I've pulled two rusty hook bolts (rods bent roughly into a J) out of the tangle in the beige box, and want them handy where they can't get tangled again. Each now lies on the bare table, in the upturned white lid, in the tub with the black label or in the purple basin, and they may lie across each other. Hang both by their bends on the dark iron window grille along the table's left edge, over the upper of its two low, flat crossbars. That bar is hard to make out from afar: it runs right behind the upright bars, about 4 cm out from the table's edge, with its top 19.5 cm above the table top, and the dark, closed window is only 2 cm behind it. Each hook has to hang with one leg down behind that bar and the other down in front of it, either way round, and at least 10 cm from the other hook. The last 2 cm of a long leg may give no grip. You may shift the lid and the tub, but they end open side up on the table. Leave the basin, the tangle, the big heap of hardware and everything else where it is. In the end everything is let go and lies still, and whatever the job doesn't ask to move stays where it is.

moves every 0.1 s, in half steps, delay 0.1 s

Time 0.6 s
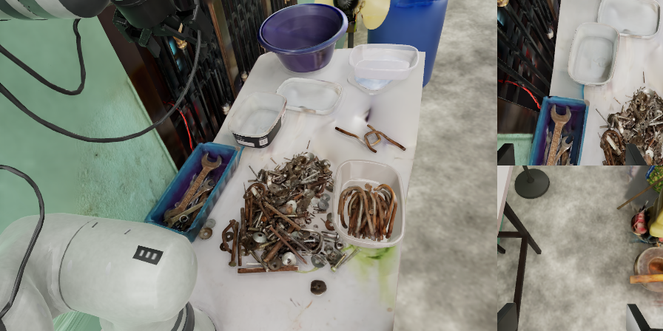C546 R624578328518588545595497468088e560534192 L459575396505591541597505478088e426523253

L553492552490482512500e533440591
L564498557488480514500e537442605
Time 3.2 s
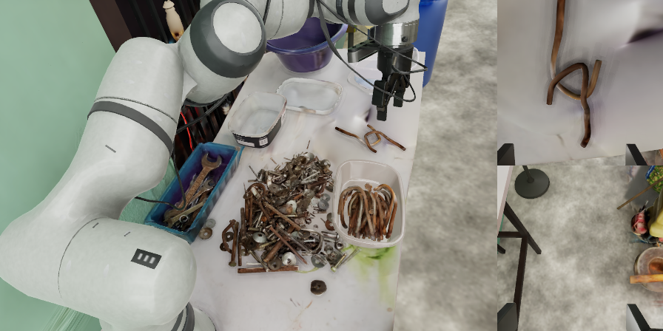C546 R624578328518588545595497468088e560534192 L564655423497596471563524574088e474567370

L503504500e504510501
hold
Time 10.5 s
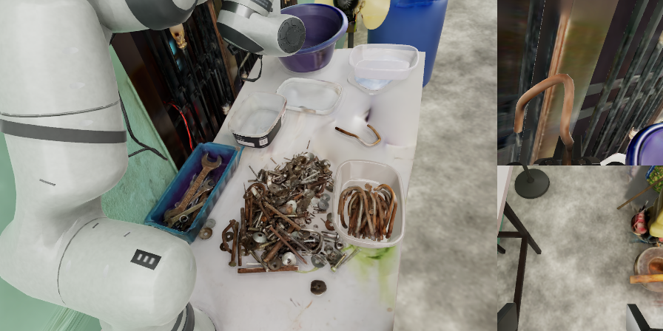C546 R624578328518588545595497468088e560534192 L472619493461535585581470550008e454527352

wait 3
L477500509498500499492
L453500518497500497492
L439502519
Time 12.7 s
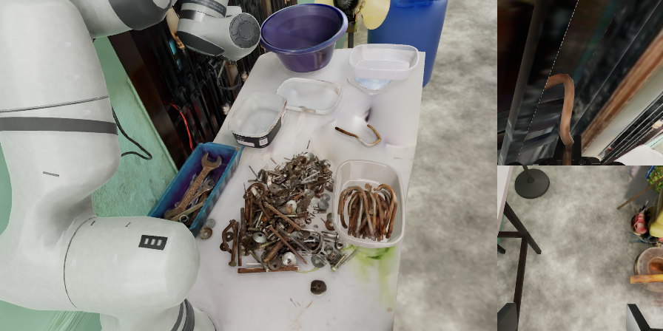C546 R624578328518588545595497468088e560534192 L455633496469554578572459556008e443530358

L502506504
L503502503
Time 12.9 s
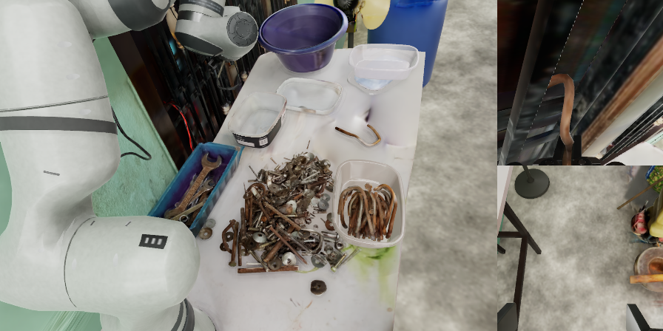C546 R624578328518588545595497468088e560534192 L455633496470555578571459557008e443531358

hold
hold
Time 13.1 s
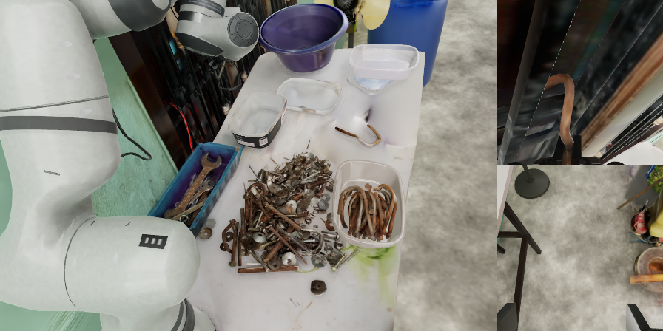C546 R624578328518588545595497468088e560534192 L455633496470554578571458557008e443531358

hold
hold
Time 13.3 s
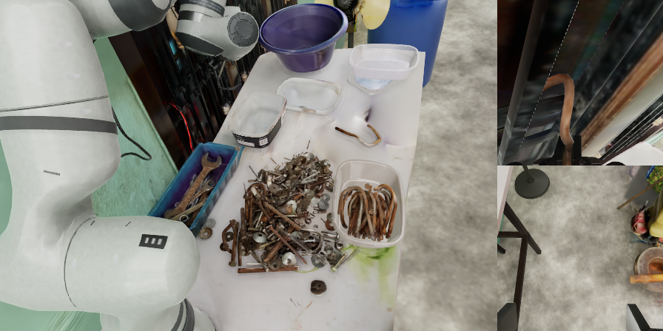C546 R624578328518588545595497468088e560534192 L455633496470554578571458557008e443531358

hold
L500502500500500500514
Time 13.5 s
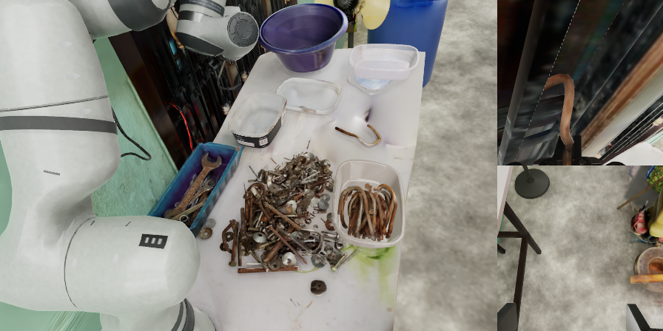C546 R624578328518588545595497468088e560534192 L455633496470554578571458557008e443531358

L500502500500500500514
L500502500500500500514
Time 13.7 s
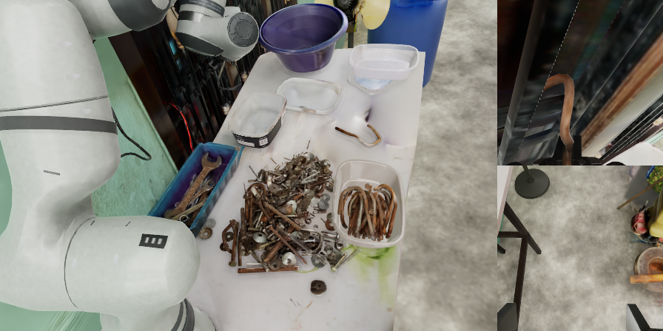C546 R624578328518588545595497468088e560534192 L455633496470554578571459557017e443531359

L500504500500500500505
L506492487
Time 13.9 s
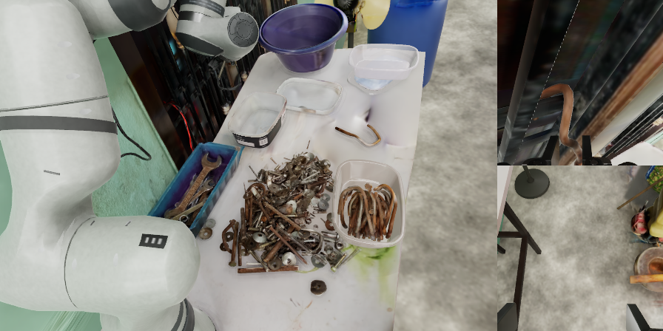C546 R624578328518588545595497468088e560534192 L455634496470554578571458557022e443531359

L513482472
L527458455
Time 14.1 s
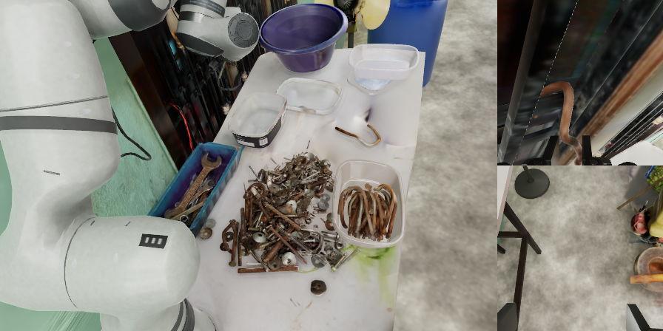C546 R624578328518588545595497468088e560534192 L456632495470554578572458556022e443529357

L535444446
L542438444
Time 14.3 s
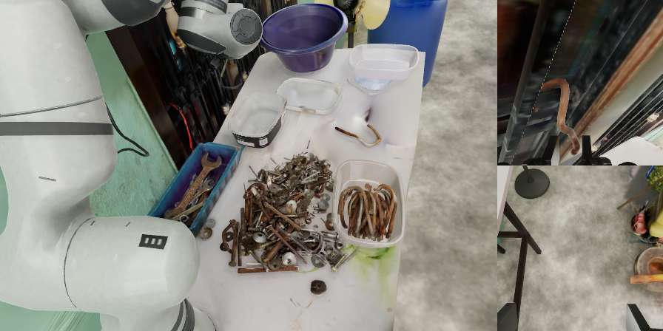C546 R624578328518588545595497468088e560534192 L460626490470554579571458556022e444525352

L541442445
L523470467
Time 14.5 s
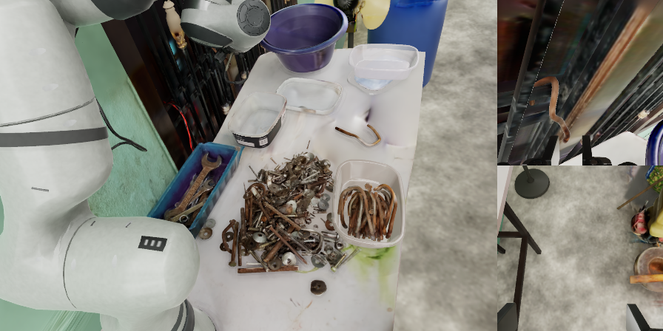C546 R624578328518588545595497468088e560534192 L465620485470554579572458556022e445521346

L503492487
L493510499
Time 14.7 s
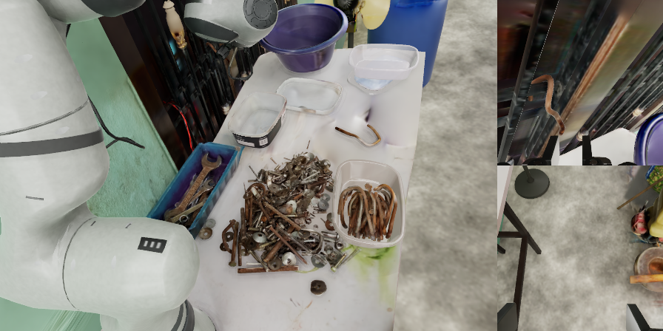C546 R624578328518588545595497468088e560534192 L466618483469554579571458556022e445520344

L497506500
hold
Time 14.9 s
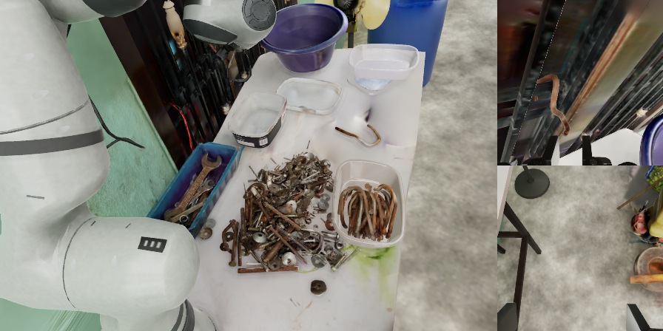C546 R624578328518588545595497468088e560534192 L465619483469554578571458557022e445520345

hold
hold
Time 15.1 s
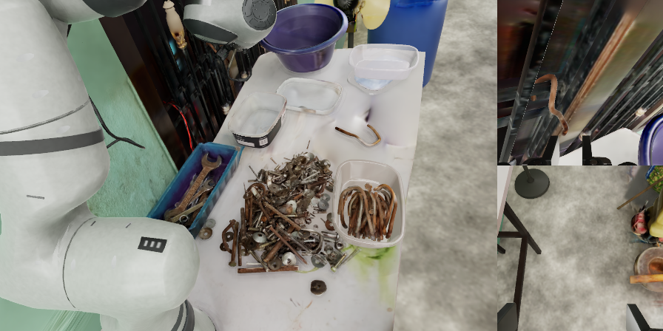C546 R624578328518588545595497468088e560534192 L465619483470554578571458556022e445520345

hold
L504500498499502502500e500500500
L520502501498510506500e504502501
L541504501495522512500e507504504
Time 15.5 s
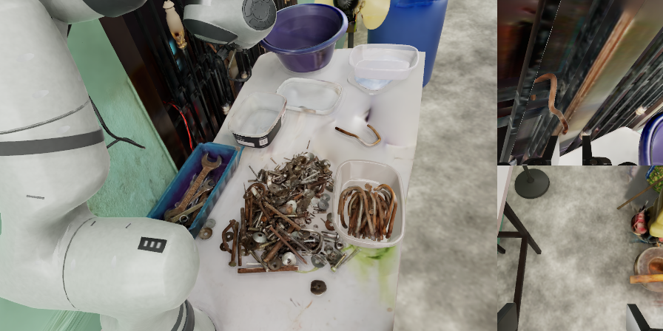C546 R624578328518588545595497468088e560534192 L467619483471555579574461555022e446520345

L563508503495534519500e514506509
L580512502492542525500e517510511
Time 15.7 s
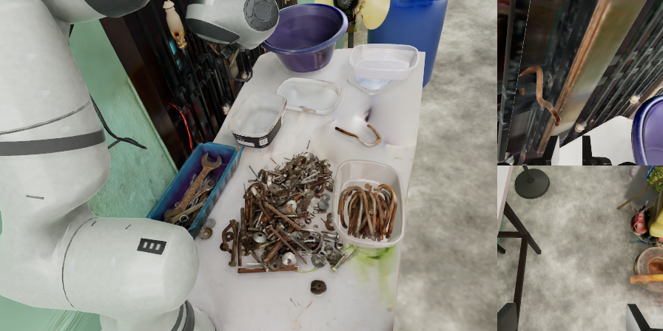C546 R624578328518588545595497468088e560534192 L473620483477555581582467546022e447520345

L595518496493550530500e522512514
L608520489493560536500e527514512
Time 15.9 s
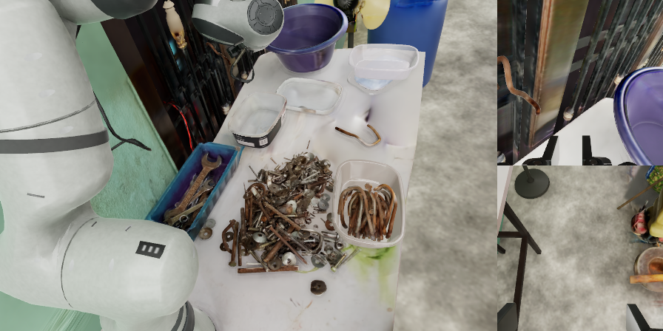C546 R624578328518588545595497468088e560534192 L483621482486555582593478531022e449521346

L613526480494566542500e531516513
L618530472494570545500e534516513
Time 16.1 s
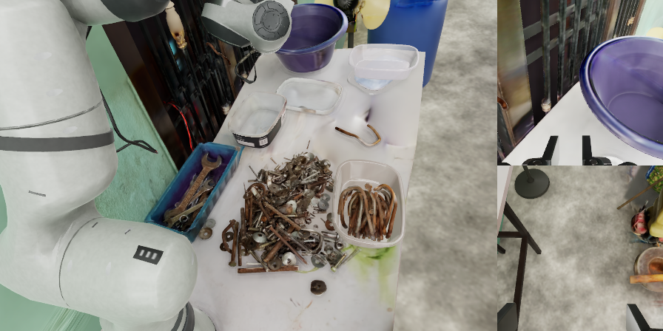C546 R624578328518588545595497468088e560534192 L496624479497556583600494507022e452522347

L620536460496574549500e537518513
L620540447496578551500e539518509
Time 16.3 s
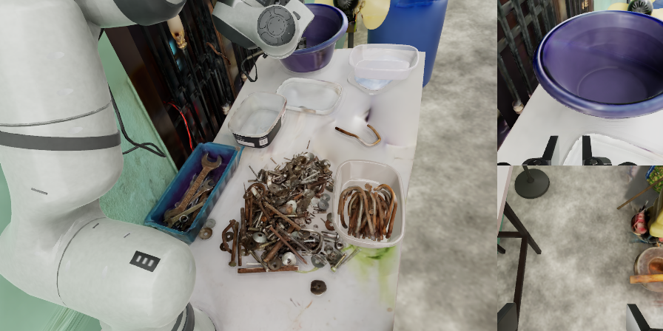C546 R624578328518588545595497468088e560534192 L509627475510558581597512479022e455524348

L613544438499580554500e540520508
L603546427500582555500e543520505
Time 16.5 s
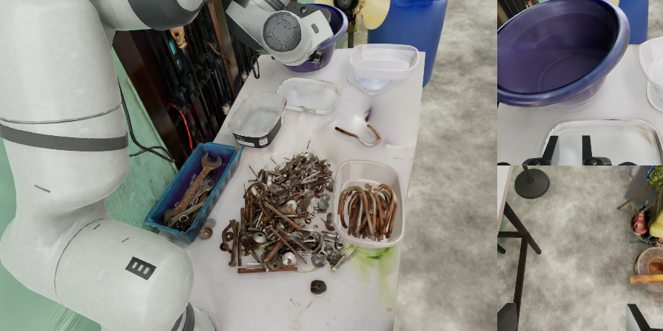C546 R624578328518588545595497468088e560534192 L521632468521562575582531452022e460526349

L590550421503584555500e546520502
L580552418503582555500e547520500
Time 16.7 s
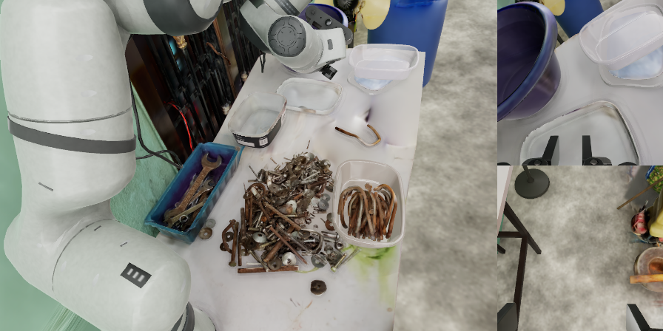C546 R624578328518588545595497468088e560534192 L531637459530567568555546430022e464528349

L566550419506580555500e545522499
L550548419506578552500e542520496
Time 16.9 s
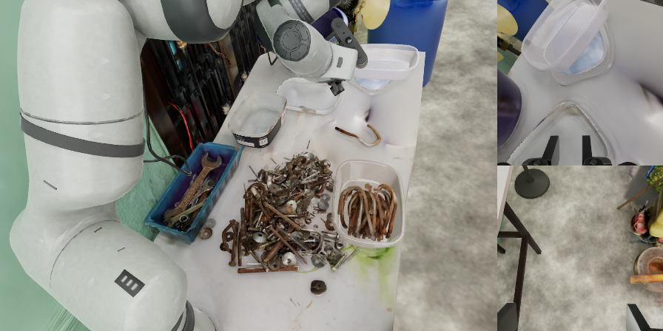C546 R624578328518588545595497468088e560534192 L538643450535572559521556420022e469530348

L535544422506574549500e539518494
L525538430505570546500e538518493
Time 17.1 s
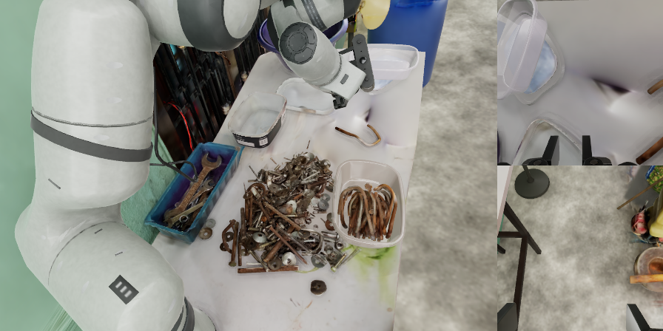C546 R624578328518588545595497468088e560534192 L542647441537578551487558420022e473531347

L519534437506562542500e533516492
L507530448506554536500e528514492
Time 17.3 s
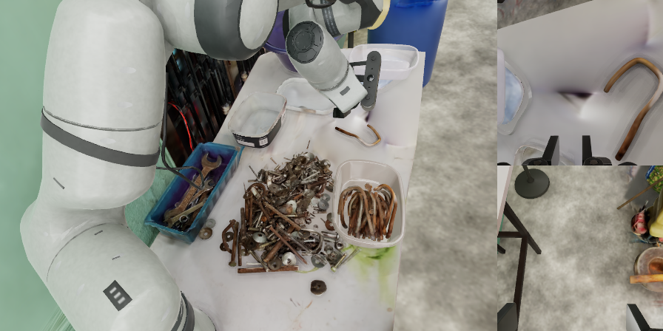C546 R624578328518588545595497468088e560534192 L544651433535583544459556428022e477533346

L502524457504546529500e523510491
L500518466503538524500e519510493
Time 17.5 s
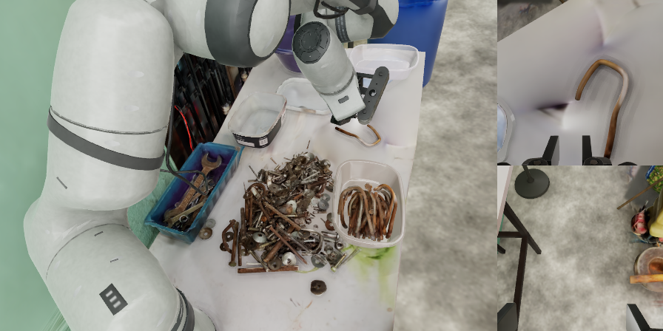C546 R624578328518588545595497468088e560534192 L545653428533586539441551438022e479534346

L496514481501528517500e514508496
L496508489501516511500e510506498
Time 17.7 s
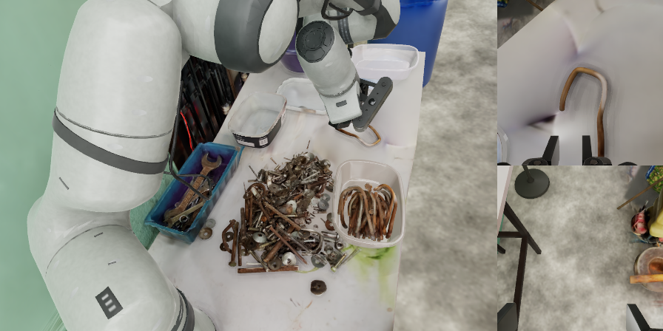C546 R624578328518588545595497468088e560534192 L544655426532588536431548445022e481535345

L501504496500504503500e506504500
hold
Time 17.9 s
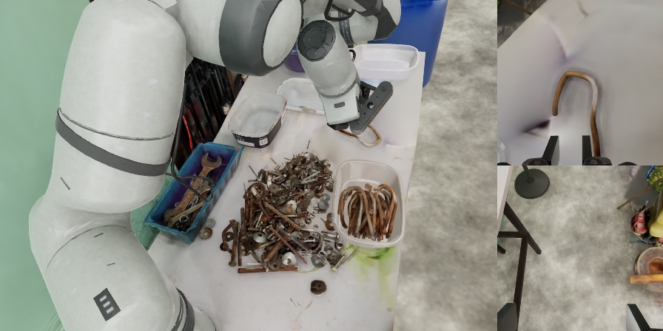C546 R624578328518588545595497468088e560534192 L544655425531588536429546447022e481535345

hold
hold
